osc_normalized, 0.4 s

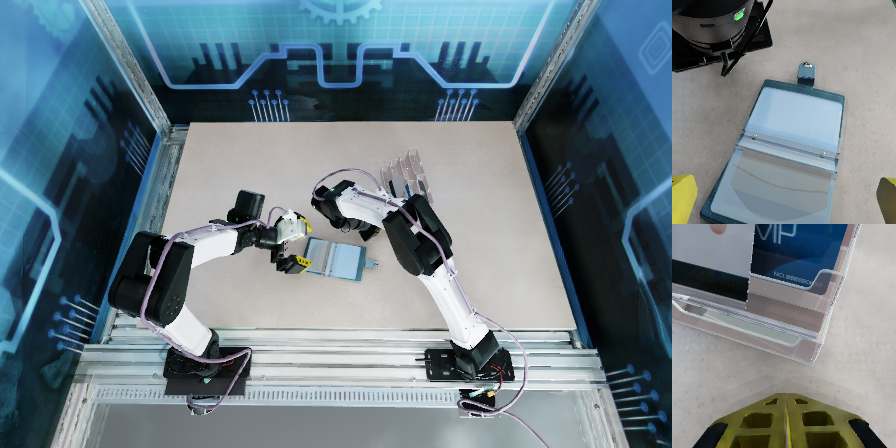R 381 -118 24, 35 -62 -70, -88 -47 -2, 0. L 273 78 87, 6 -86 -51, -100 -8 1, 93. Camera -159 -6 953, 50 1 -87, 1 -100 -1

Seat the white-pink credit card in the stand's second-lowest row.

[0.003, -0.001, 0.001, -0.005, -0.002, 0.002, 1.00, 0.000, 0.000, 0.000, 0.000, 0.000, 0.000, -0.99]
